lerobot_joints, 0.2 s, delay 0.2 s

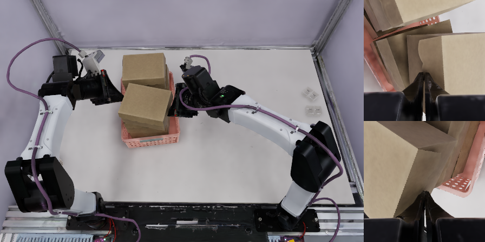R joints 46 98 83 -26 -6 43, 300 67 197, 44 62 -65, 26 -78 -57, 1. L joints 6 81 71 -40 40 -6, 343 230 219, 55 -60 -58, -25 -78 57, 2. Camera -175 11 956, 50 2 -87, 1 -100 -2
{"right_j1.pos": 45.6, "right_j2.pos": 98.5, "right_j3.pos": 83.1, "right_j4.pos": -25.6, "right_j5.pos": -6.2, "right_j6.pos": 42.9, "right_grip.pos": 1, "left_j1.pos": 6.2, "left_j2.pos": 80.7, "left_j3.pos": 70.5, "left_j4.pos": -40.0, "left_j5.pos": 40.4, "left_j6.pos": -5.7, "left_grip.pos": 2}

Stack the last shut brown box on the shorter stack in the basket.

{"right_j1.pos": 45.4, "right_j2.pos": 99.1, "right_j3.pos": 85.1, "right_j4.pos": -21.3, "right_j5.pos": -3.3, "right_j6.pos": 43.4, "right_grip.pos": 2, "left_j1.pos": 6.7, "left_j2.pos": 80.5, "left_j3.pos": 70.5, "left_j4.pos": -41.6, "left_j5.pos": 44.7, "left_j6.pos": -3.5, "left_grip.pos": 3}
